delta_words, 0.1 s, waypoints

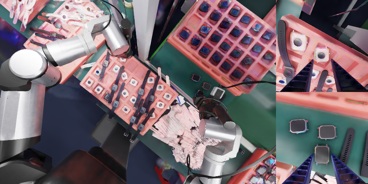R 352 699 -44, 21 86 46, 91 -1 -40, 46. L -92 726 175, 0 100 1, 99 0 -16, 43. Camera 801, -1 100 -4, 100 1 0

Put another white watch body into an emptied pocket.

R right 0 open 1 L left 1 down 12 tipaway 0 close 1
